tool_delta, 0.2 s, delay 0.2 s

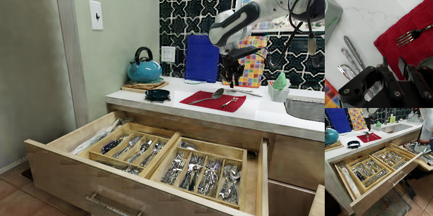R 368 226 990, 28 96 3, -91 28 -32, 30. Camera 298, 0 34 94, 100 0 0

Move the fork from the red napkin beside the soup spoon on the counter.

R525523491487505543501
